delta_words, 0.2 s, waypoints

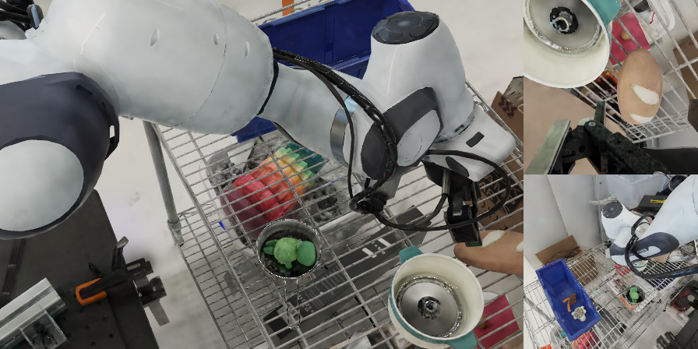R 294 799 425, 42 89 -19, 19 11 97, 79. Camera 904, 0 85 53, 100 0 0

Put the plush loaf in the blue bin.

R right 29 down 39 near 1 tipaway 1 ccw 2 tipright 1
